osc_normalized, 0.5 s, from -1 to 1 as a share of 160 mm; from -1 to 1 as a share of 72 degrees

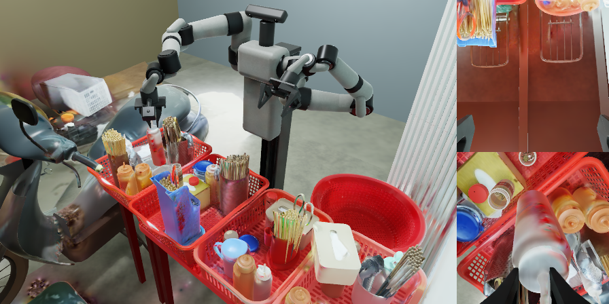R 502 -88 386, -1 0 -100, 77 -64 -1, 21. L 277 250 477, 79 1 -62, -1 100 1, 89. Camera 1093 812 983, -61 -56 -56, -68 74 0

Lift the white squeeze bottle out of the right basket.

[-0.174, 0.141, 0.132, 0.001, 0.004, 0.008, 1.00, 0.000, 0.000, 0.000, 0.000, 0.000, 0.000, -0.98]
